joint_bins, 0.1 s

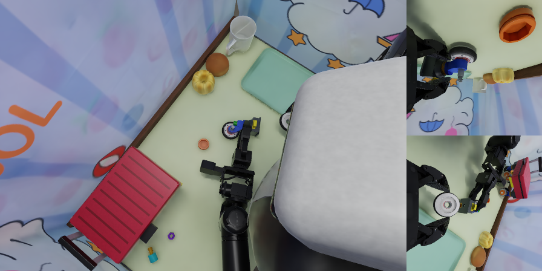R joints 12 -95 89 -118 -17 -40 -36, 79 -259 92, 58 52 -63, 67 -74 0, 67. L joints 13 22 -51 -101 87 11 1, 196 -174 42, 39 -87 -31, 13 -29 95, 43. Camera 200 85 871, 12 -17 -98, -82 -58 0

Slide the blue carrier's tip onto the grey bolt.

128 128 128 128 128 128 128 143 130 132 129 124 129 128 128 117
